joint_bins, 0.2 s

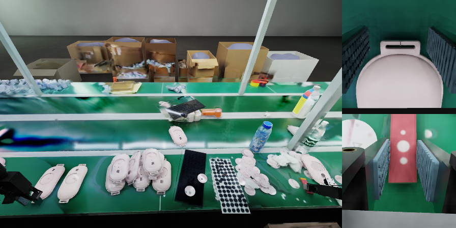R joints -41 -21 -105 79 15 21, 460 -673 27, 55 -14 -82, -24 -97 1, 24. L joints 19 -2 -92 90 -72 -1, 388 608 26, -1 1 -100, -2 100 1, 51. Torso joints 243. Base. Camera 107 0 736, 79 0 -61, 0 -100 1

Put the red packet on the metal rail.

146 118 119 140 149 114 29 115 121 121 128 115 128 159 128 128 128 128
